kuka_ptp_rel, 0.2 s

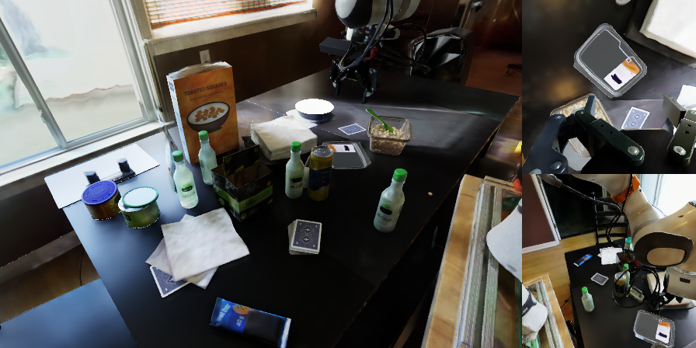R joints -16 15 -17 -130 5 146 66, 458 -296 194, 2 -3 -100, 98 -18 3, 84. Camera 202 507 517, 48 -64 -59, -81 -58 -4

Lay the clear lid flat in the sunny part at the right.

PTP_REL {A1 0.12, A2 4.02, A3 -0.70, A4 2.49, A5 2.14, A6 0.58, A7 5.76}
